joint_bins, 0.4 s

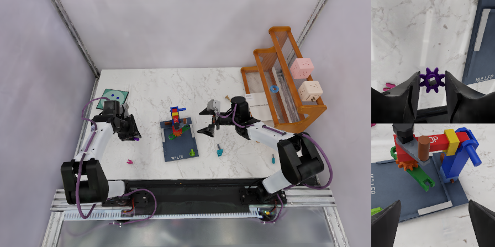R joints 22 88 45 18 -54 -29, 303 -37 149, 16 96 -23, 98 -14 13, 85. L joints 3 76 52 -45 15 -13, 262 267 96, 37 -24 -90, 18 -93 33, 30. Camera -167 28 953, 50 0 -87, -1 -100 -1

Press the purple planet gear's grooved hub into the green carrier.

128 128 128 128 128 128 254 102 116 124 138 130 157 0
